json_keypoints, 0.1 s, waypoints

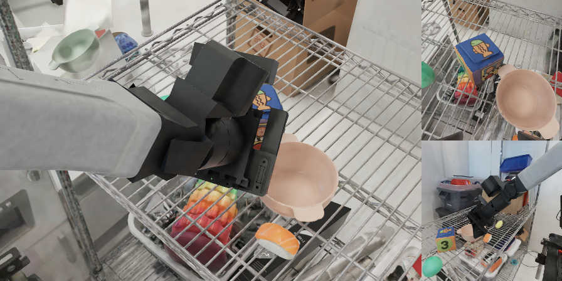R 533 31 99, 68 22 -70, 37 -93 5, 74. Camera 235 -228 605, 47 47 -75, 71 -71 0
{"arm": {"points": [451.9, 4.1, 183.6, 515.9, 74.8, 96.9, 550.2, -12.6, 102.0]}}

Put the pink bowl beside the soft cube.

{"arm": {"points": [458.2, 1.0, 190.2, 526.3, 71.4, 106.5, 560.4, -16.0, 113.6]}}
